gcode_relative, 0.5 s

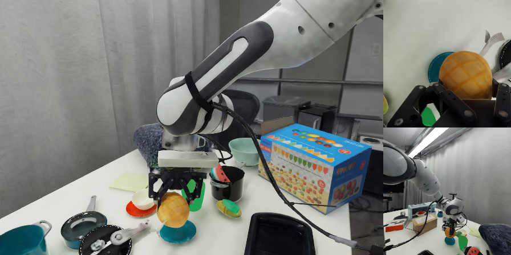R 690 41 76, -2 26 -97, 71 68 17, 71. Camera 369 444 479, 51 -80 -32, -85 -53 -2

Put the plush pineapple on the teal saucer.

G91 G1 X6.0 Y-4.8 Z-19.7 A0.0 B0.0 C0.0 S30.5
